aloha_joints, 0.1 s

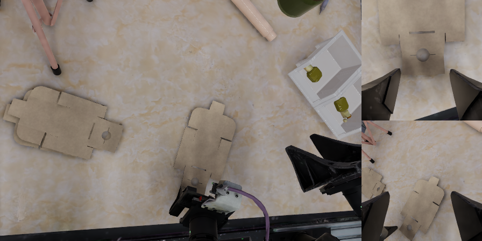R joints 28 49 46 -15 5 28, 282 -155 251, 87 37 -33, 22 -88 -43, 91. L joints -77 93 48 -17 -36 -47, 158 0 38, 66 -23 -71, -34 -94 -1, 74. Camera 302 199 703, 5 -24 -97, -1 -97 24
[-1.337, 1.622, 0.833, -0.289, -0.633, -0.815, 0.82, 0.497, 0.848, 0.795, -0.268, 0.090, 0.484, 1.00]

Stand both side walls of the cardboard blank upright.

[-1.330, 1.656, 0.827, -0.263, -0.640, -0.825, 0.81, 0.497, 0.848, 0.795, -0.268, 0.090, 0.484, 1.00]
